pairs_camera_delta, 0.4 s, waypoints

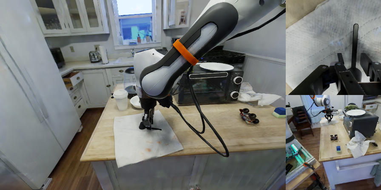R 35 146 563, 9 89 45, -27 46 -85, 35. Camera 417, -7 -88 -46

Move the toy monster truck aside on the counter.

position x=+12 y=-58 z=-27 rotation rx=-0.6 ry=+6.6 rz=+2.8 grip=+40
